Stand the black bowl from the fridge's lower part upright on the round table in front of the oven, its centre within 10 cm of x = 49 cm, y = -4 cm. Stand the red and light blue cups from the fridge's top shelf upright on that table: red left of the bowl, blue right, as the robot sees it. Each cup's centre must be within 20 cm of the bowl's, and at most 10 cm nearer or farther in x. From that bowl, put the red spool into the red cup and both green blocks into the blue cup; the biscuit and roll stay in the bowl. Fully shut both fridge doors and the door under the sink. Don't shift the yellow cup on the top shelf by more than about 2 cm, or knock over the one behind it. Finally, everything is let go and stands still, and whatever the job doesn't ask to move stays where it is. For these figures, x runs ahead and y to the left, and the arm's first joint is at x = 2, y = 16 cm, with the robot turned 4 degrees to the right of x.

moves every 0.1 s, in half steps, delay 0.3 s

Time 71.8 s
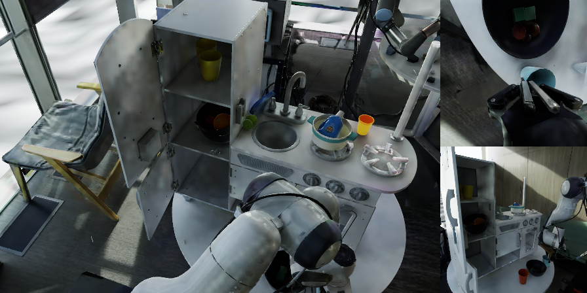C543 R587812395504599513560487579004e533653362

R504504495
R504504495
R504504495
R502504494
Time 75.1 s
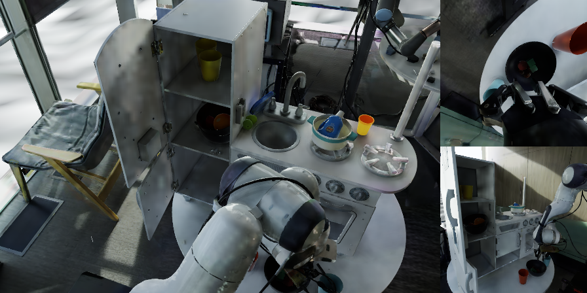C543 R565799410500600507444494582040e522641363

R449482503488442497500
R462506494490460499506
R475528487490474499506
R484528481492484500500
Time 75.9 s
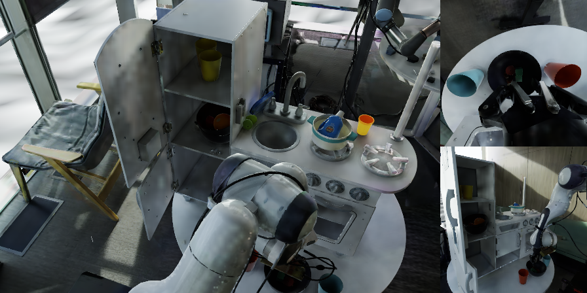C543 R553804415499600502411498546046e520642367

R504488495497496497500
R502488494
R500490494
R497490495
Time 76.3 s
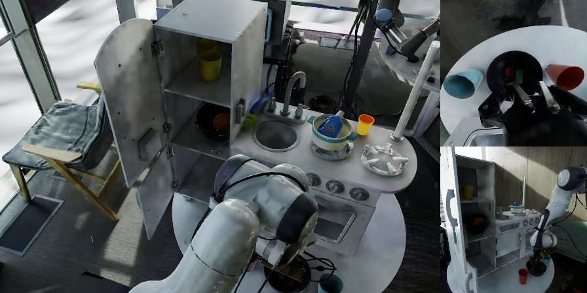C543 R553805415499600502410498544046e520644368

R497490497
R495490496
R495492495
R494494492
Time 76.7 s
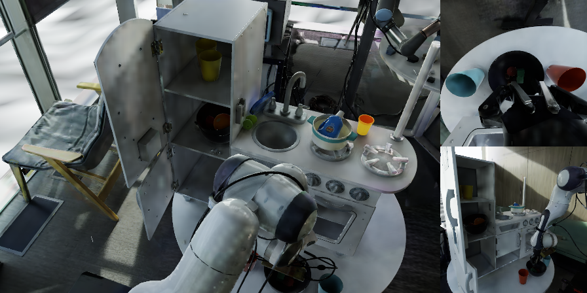C543 R554805415500600501410500543046e520644368

R496496493
R495498495
R497500497
hold
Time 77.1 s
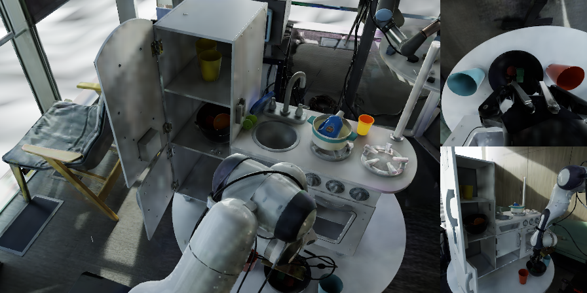C543 R554804415500600501410500544046e519643368

hold
hold
hold
R503522503501496498500
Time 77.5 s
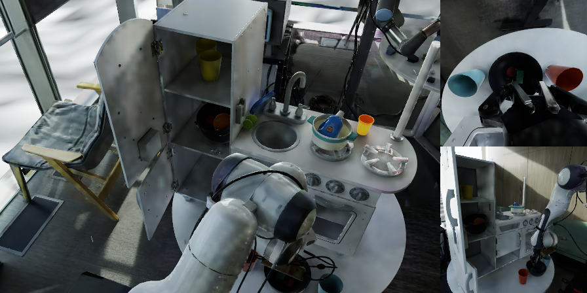C543 R553803414500600500410500544046e519643368

R507542504501492498500
R507562504501492498500
R509578507503492497500
R510584509503494497500
R510584509505494497500
R511566511505496497500
R513548514505496495500
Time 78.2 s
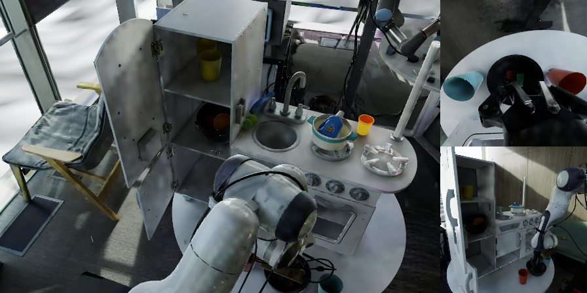C543 R552808413500600499409500542046e521645369

R515532514505496495500
R515524514504496495500
R515520514504496495500
R513520514503496497500
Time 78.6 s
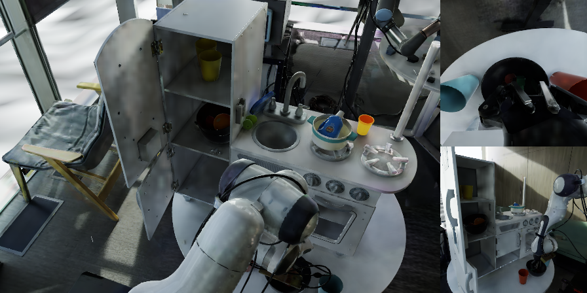C543 R551814412499600499409500542046e523651372

R511530511503496497500
R508536508
R507538504
R505538505
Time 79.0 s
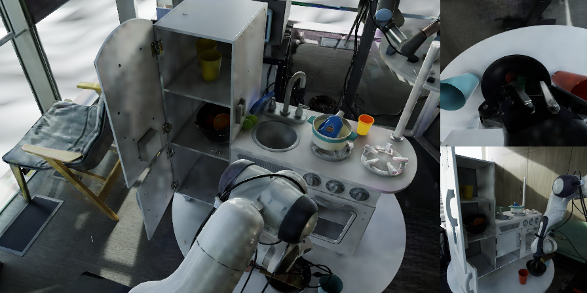C543 R553815414501600500409501541046e523652373

R505526505
R505514505
R503504503502500501460
R503498503502500501460
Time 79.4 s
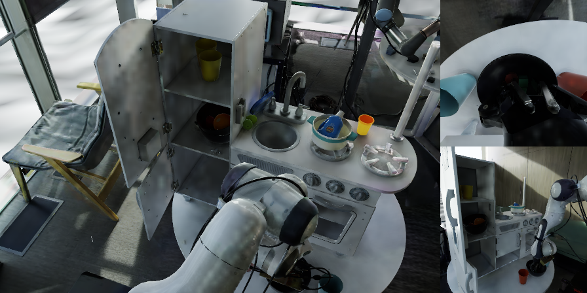C543 R553820414501600501408501540046e524656375

R500498500500500500460
R494500498499500502467
R493502496499500502475
R493502496499500502475
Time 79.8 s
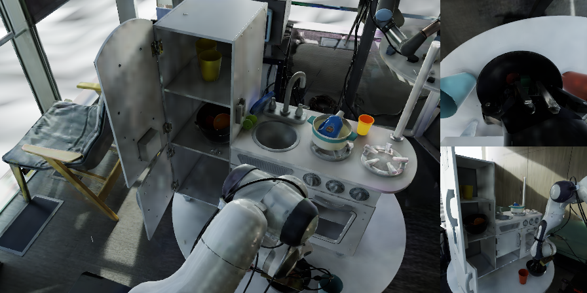C543 R554821415502600501408502540029e525658375

R493502496499500502475
R493502496
R495502496
R495502496
R495502496
R488478490
R482456483
R484416483
R491378487
R510350492
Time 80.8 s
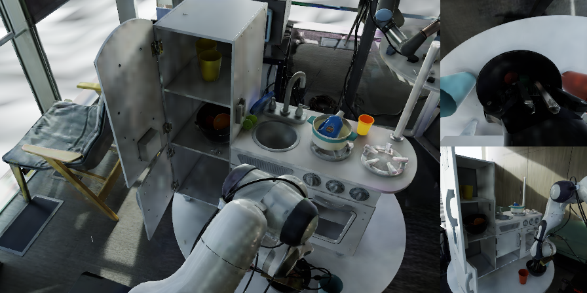C543 R554821415502600501408501540025e524657375

R522338489
R551360479
R577390469
R613428459
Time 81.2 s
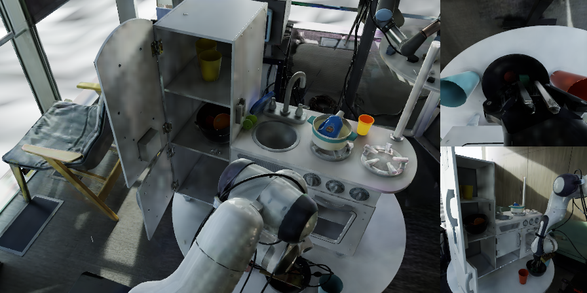C543 R553811414501600501408501540025e522649371

R642456452499500502490
R657474456
R665482465499500502490
R645496480
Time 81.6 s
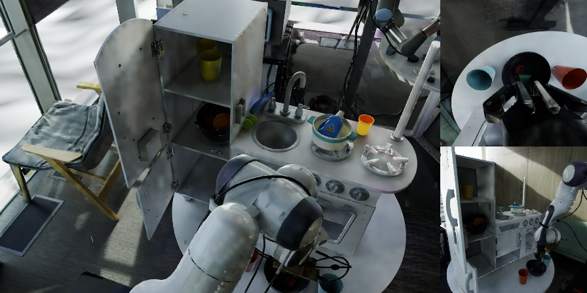C543 R564798409501600501408501540026e522639362

R621510492
R579532507
R548548515
R526540520
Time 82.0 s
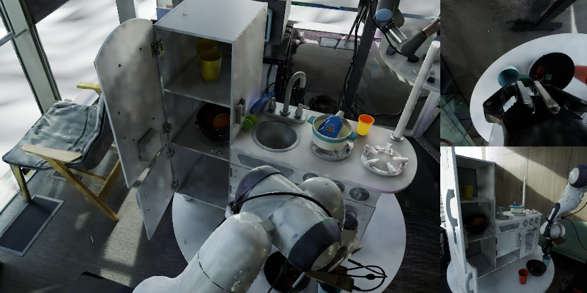C543 R585795400501600500408500540026e529641355

R519524520
R522504518
R525492515
R523486513
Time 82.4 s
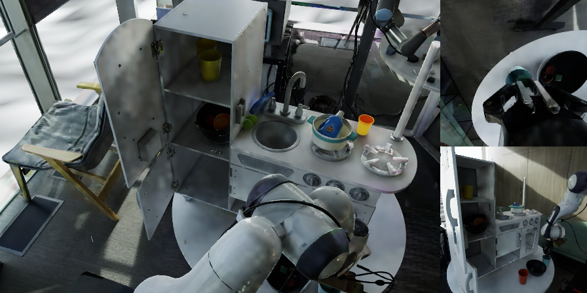C543 R590801400499600500408499540026e534647355

R522488512
R516490509
R511494505
R504496501
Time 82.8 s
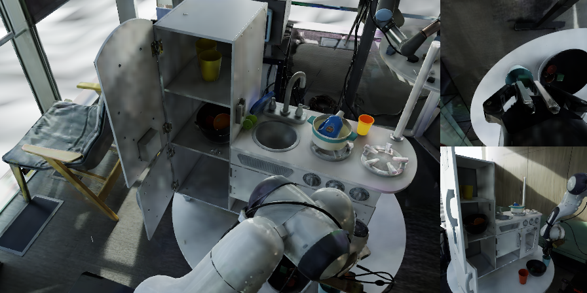C543 R592802401499600500408499540026e535649355

hold
hold
hold
hold
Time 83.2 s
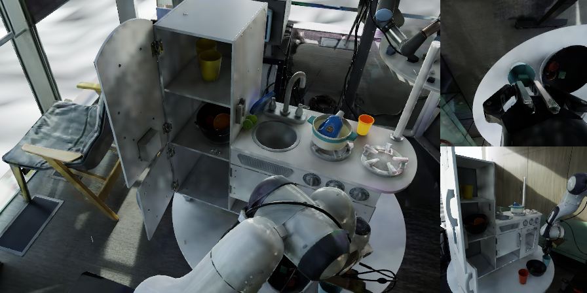C543 R594801402500600501408500540026e535649355

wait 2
R504520499
R511542499
R513560499
R515574500
R514580502
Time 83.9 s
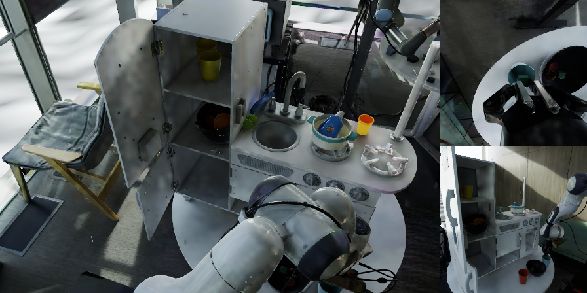C543 R593802402500600501408500539026e535649355

R517578505
R515554506501502496514
R513528504501500496508
R512506503502500494508
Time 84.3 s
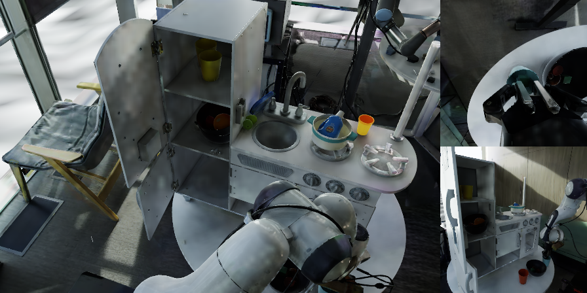C543 R593810401498600499408499540026e538655357

R506494502
R495470495
R492444492
R492408492
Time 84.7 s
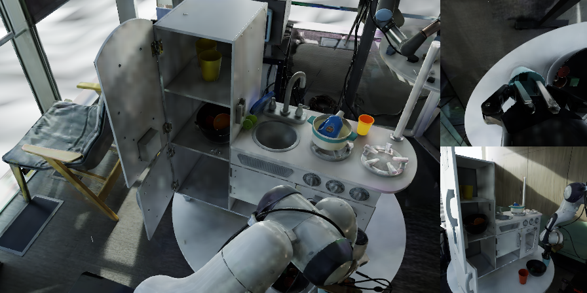C543 R593814401498600499408499540033e540659358

R492378492
R484380491501508498500
R475392493499514502500
R456426500501532502500
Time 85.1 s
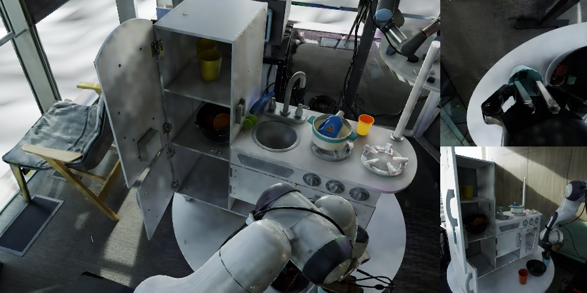C543 R594810402500600500408500539033e538655357

R442458509501546504500
R426480519503564505500
R420492526503576505500
R424492529503584503500
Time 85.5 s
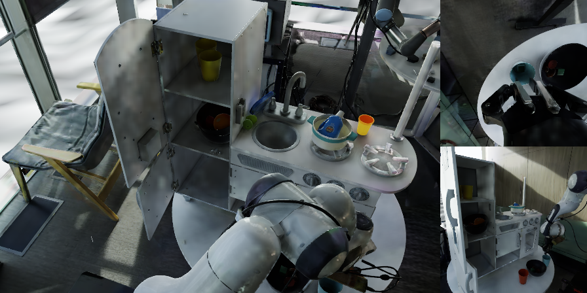C543 R594796402500600500411501546033e533646355

R427490530504588501500
R432488527504588501506
R433486525502590501506
R435486524502590499505
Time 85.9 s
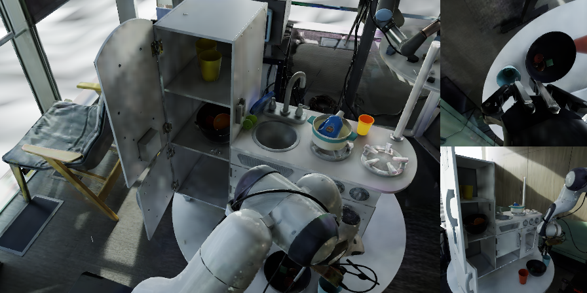C543 R583797407497600500432497573033e528643359

R435486524502590499500
R435486526504590499500
R435486524504590499500
R440486521502588499500
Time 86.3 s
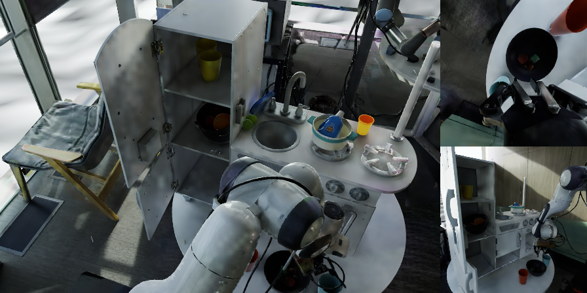C543 R573797413495600502469497595040e522642365

R443486518502584499500
R453492514502572499500
R462498510502562499500
R477522500502546499506
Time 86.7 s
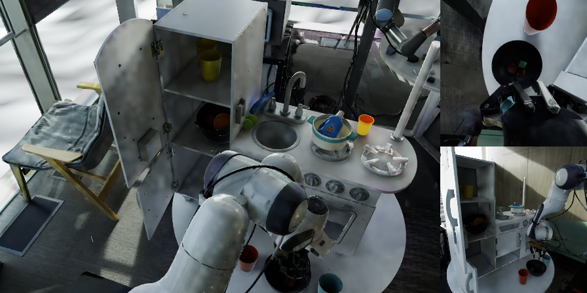C543 R563798418495600504510497599040e514641371

R491544493503532497506
R503542490503520497500
R507536489503514497500
R507522496503510497500
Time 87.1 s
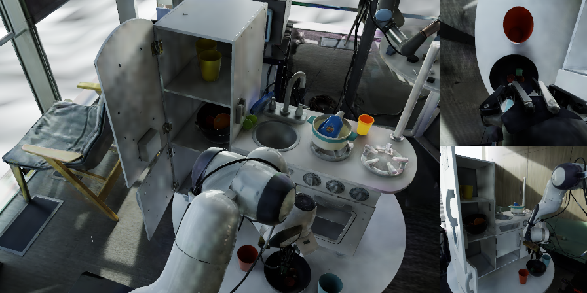C543 R556798422495600505536497593044e510642374

R510510503505510497500
R509504507505510497500
R509502507505508497500
R507504504502506499500
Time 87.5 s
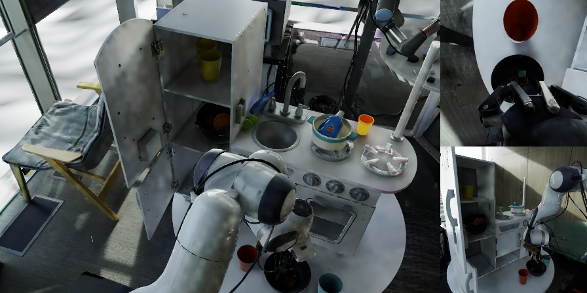C543 R555803420496600504539498592046e510644376

R504504501
R502504499
hold
hold
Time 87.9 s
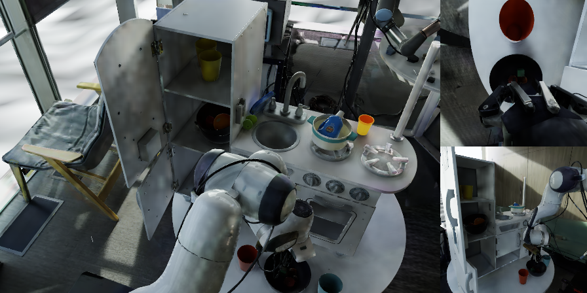C543 R556803421497600506542496590046e510644376

hold
hold
hold
R500518506503492497500
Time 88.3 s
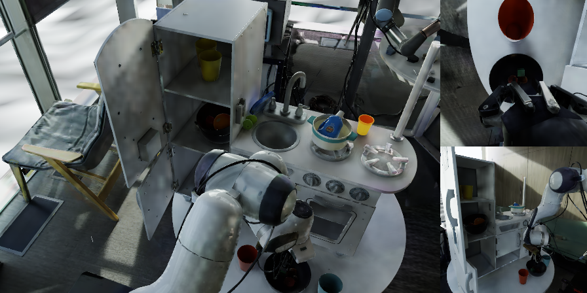C543 R557803420497600506543496590046e511645377

R501538513504484495500
R501558511504482495500
R503572505501484496500
R502572499501490498500
R503566497501494498500
R502544499
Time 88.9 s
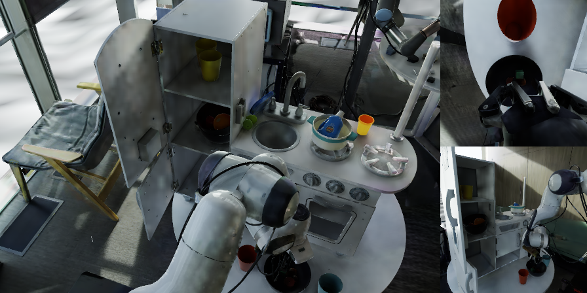C543 R556807422499600508539493592046e513648378

R504524501
R503508503
R503500503
R503498503
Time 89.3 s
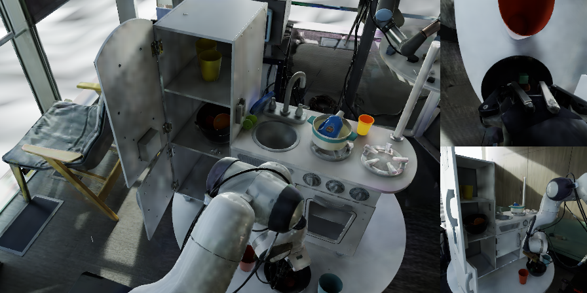C543 R556817421499600508537493593046e517655380

hold
R502508501
R500518500
R501526502
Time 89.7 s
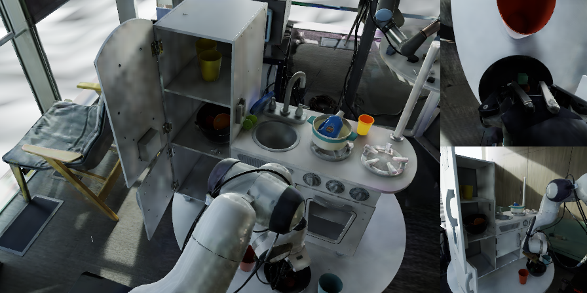C543 R556817422500600508536493593046e517656380

R501534502
R501528502
R501520502
R501510502498500499460
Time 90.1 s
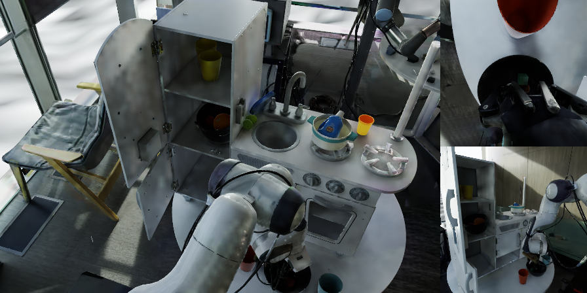C543 R556819422499600508535493593046e518657380

R501504502498498499460
R501502502500498500460
R500502500498500499467
R499502498498500499475
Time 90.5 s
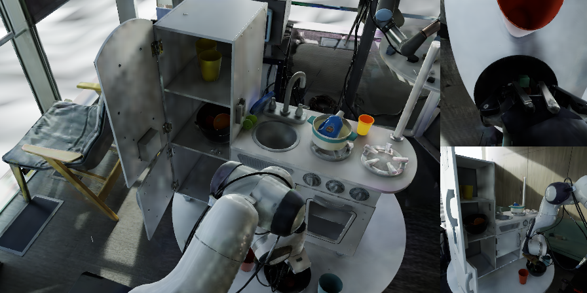C543 R556821422499600508535493593038e519660381

R499502498498500499475
R499502498498500499475
hold
hold
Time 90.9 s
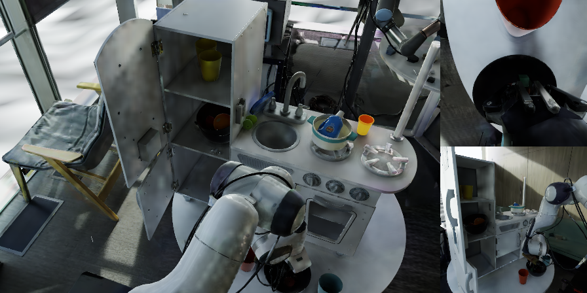C543 R556821422499600508535492593026e518660381

hold
hold
hold
hold
hold
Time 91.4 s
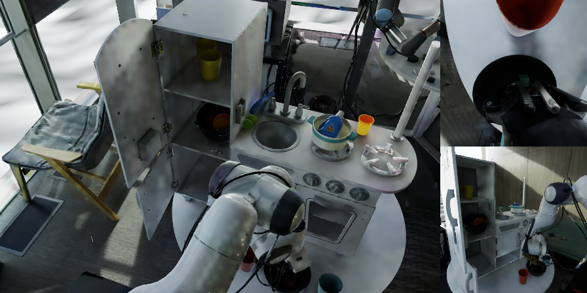C543 R556821422500600508534493594026e518660381

R494480490
R488456484
R488416484
R487378486
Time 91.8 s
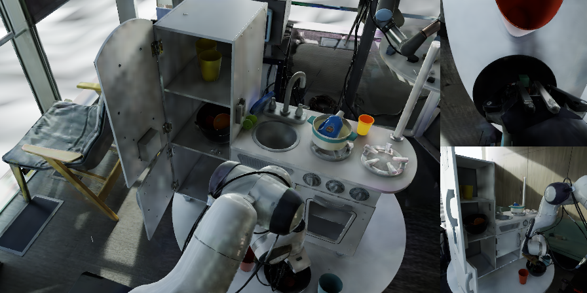C543 R556821422500600508535493593026e518660382

R498350485
R503338482
R529362464499500504490
R552392446497500503490
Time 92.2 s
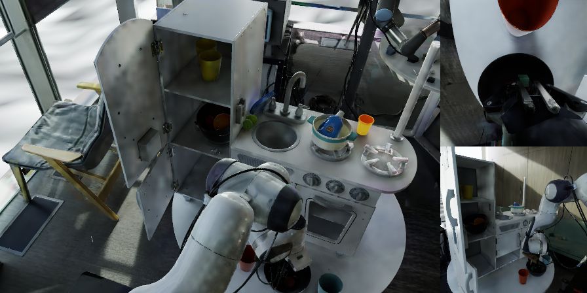C543 R557816422501600507535493593026e515655380

R589430425493498502490
R618458412491496502490
R632474412491494502490
R640482420493494502490
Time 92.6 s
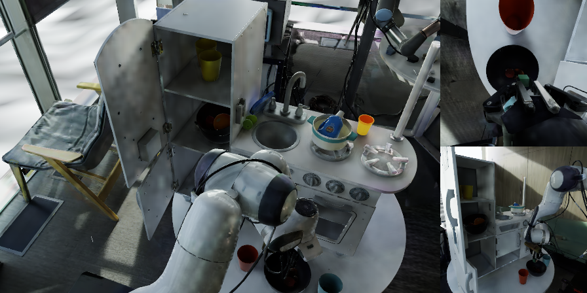C543 R564799419501600507537494593026e511643375

R623496438495494503490
R604510454495494503490
R567532477496492501490
R538550492498492501490
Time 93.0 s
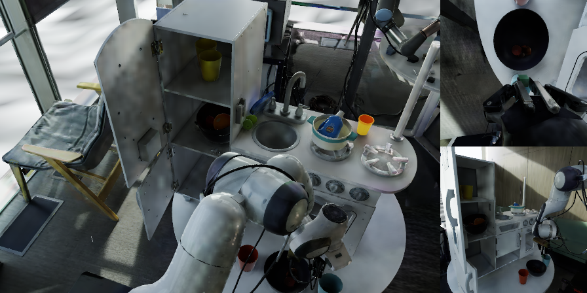C543 R583795406501600502538498593026e516642370

R516542502498492499490
R507528506500492500490
R508510508502494499490
R509496511504494499490
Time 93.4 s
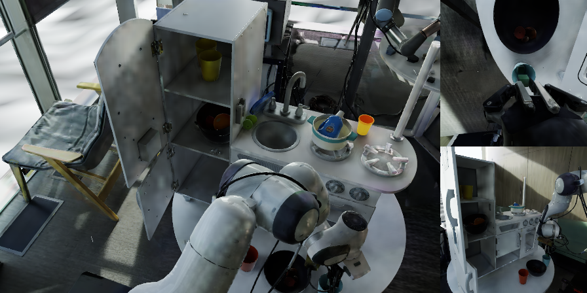C543 R592799400500600499538501593026e522647370

R509492511504494499490
R508492508504494499490
R505492505
R504494501
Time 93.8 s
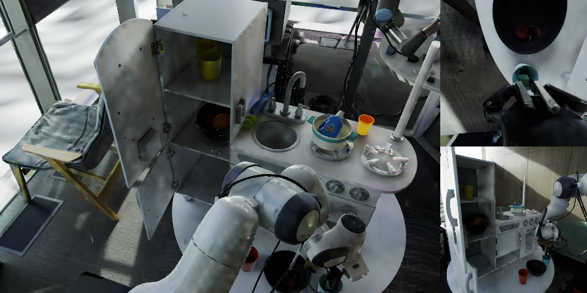C543 R593802400499600498537502593026e523650371

R502494499
R500494500
R498494499
R496494501
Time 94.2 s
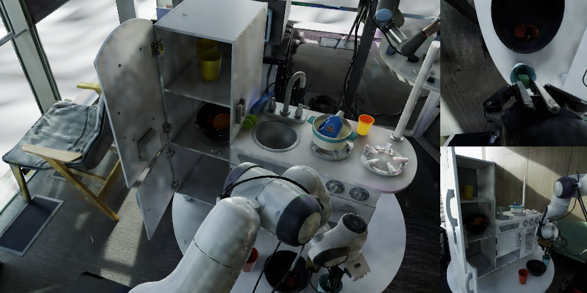C543 R594802401500600500535500594025e524650370

R496494501
R496496499
R495496496
R495498496
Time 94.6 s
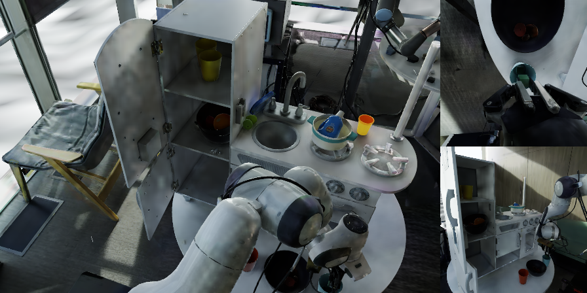C543 R594802401500600500535500594025e525650370

R495500495
R495500496
R497500497
hold
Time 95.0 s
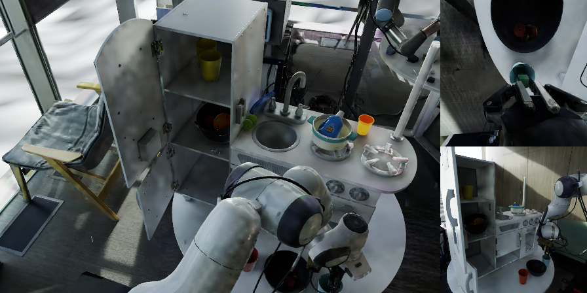C543 R594801402500600500535500594025e524650370

hold
hold
hold
R503518503
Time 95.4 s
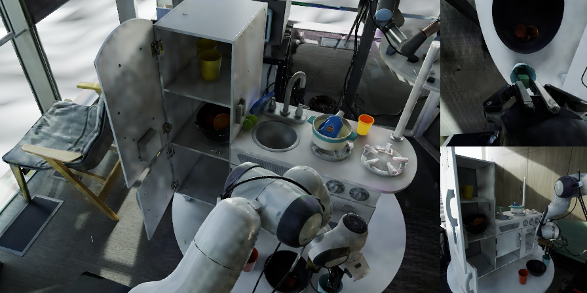C543 R593801401500600500535500594025e524650370

R507538506
R508554508
R511572507
R514582508
R518586509
R517566507501502498514
R515542506502502499508
R512522508502502499508
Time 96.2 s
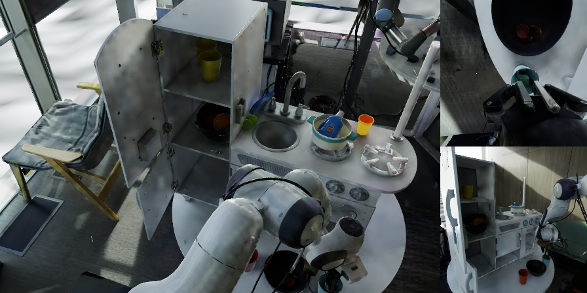C543 R592807401499600499534501594025e526653371

R509508507
R505480504
R500454500
R498422499
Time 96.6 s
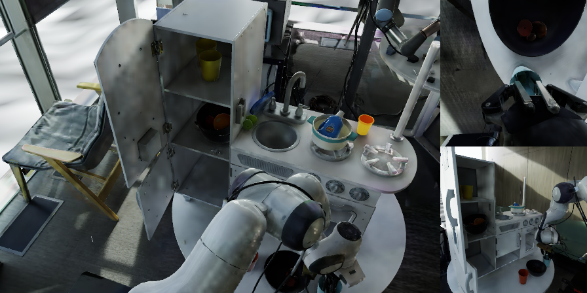C543 R592811400500600499534501594033e527656372

R497398497
R487404496499496502500
R476420496499490504500
R456452500496470505500
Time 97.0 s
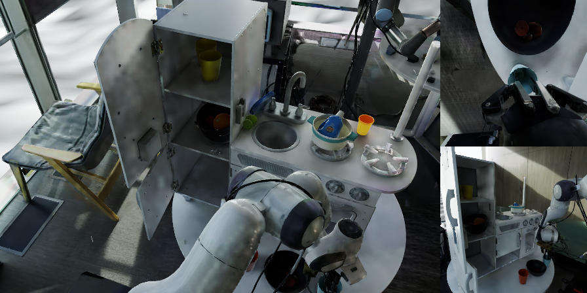C543 R593806401501600500534499594033e526653371

R443480503495454505500
R429498509495438505500
R422506518495426503500
R421506522498420501508
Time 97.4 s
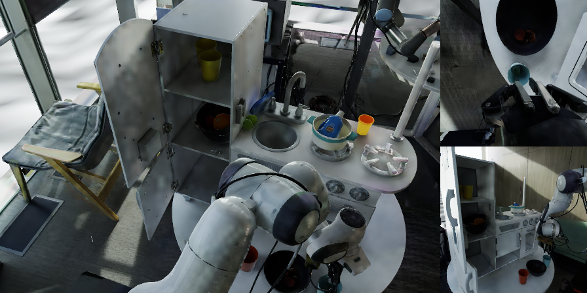C543 R591794403502600501526499596033e521644368

R423504524498418499508
R425502523498418499506
R427500523498418499500
R432500521498420501500
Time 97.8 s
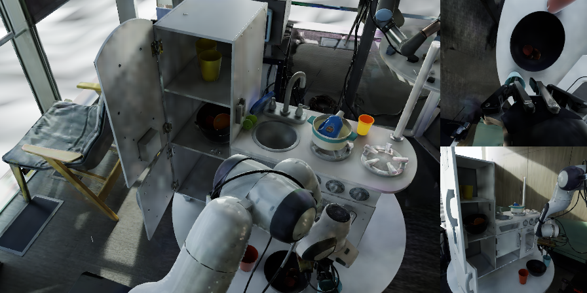C543 R580795406500600499490501600038e519641367

R436500522499422502500
R448506517500434500500
R457510513500444500500
R475534508500462500506
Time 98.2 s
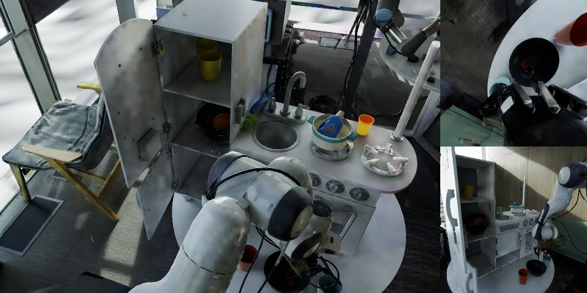C543 R568796410500600497451503587041e517639367

R489556503500476500506
R501552502501488498505
R508546502501494498500
R512536503
